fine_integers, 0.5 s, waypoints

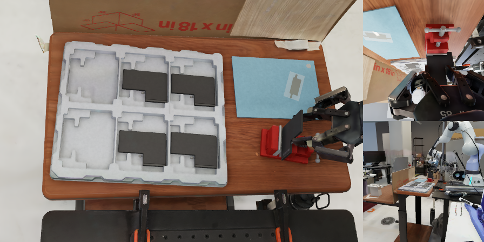R 449 -179 86, 14 73 -66, -98 21 2, 43. Camera 148 200 851, 38 -19 -91, -9 -98 16
44891,-17858,8550,-15080,18712,6968,4324

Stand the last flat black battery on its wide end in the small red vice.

45129,-17883,7717,-15142,18723,6880,313
